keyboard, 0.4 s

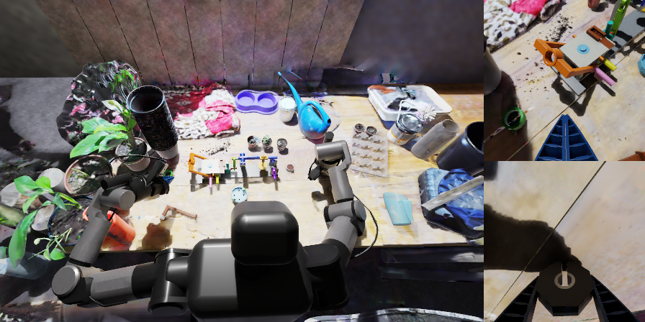R 427 1124 613, 20 96 17, -64 0 77, 52. L -296 982 490, 46 65 61, 80 1 -60, 0. Camera 1154, 1 86 51, 100 -1 0

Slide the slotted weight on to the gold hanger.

R> a2 r12 s1 x41
